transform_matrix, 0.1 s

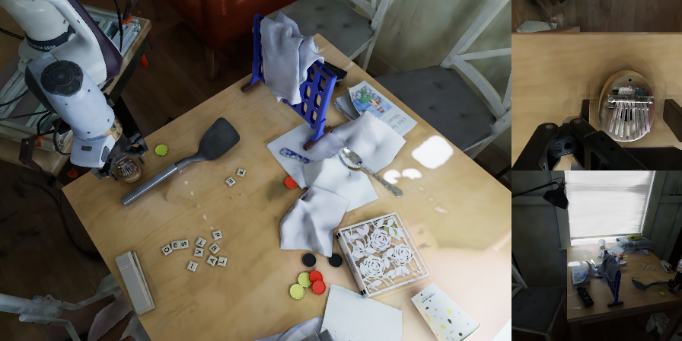R 293 -253 16, 1 0 -100, 57 82 0, 73. Camera 727 -548 820, -13 43 -89, 96 29 0
matrix: -0.825 0.566 0.006 0.293 0.566 0.825 -0.003 -0.253 -0.006 0.001 -1.000 0.016; gripper: 0.073

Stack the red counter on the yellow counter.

matrix: -0.845 0.534 -0.001 0.304 0.534 0.845 0.002 -0.248 0.002 0.001 -1.000 0.064; gripper: 0.051
